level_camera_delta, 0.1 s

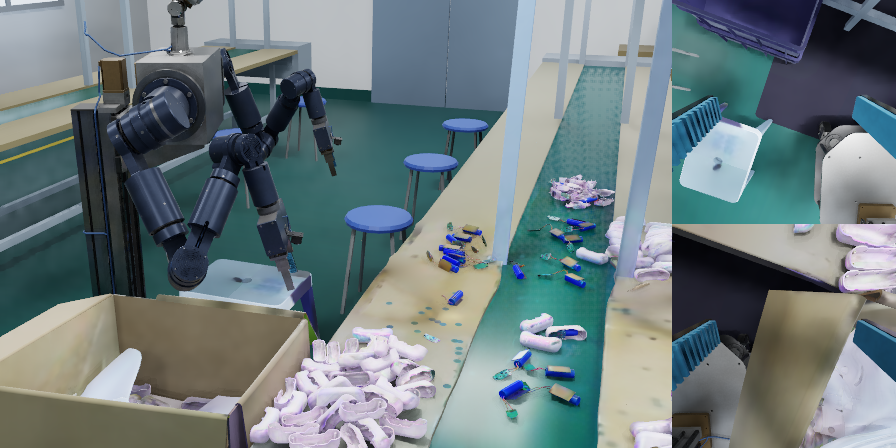R -101 704 1589, 28 96 -2, -1 -2 -100, 92. L -9 699 2458, 28 96 2, 0 2 -100, 91. Base. Camera 852, 0 34 94, 100 0 0

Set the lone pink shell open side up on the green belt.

R500500500 L500500500500500500500 B509497509
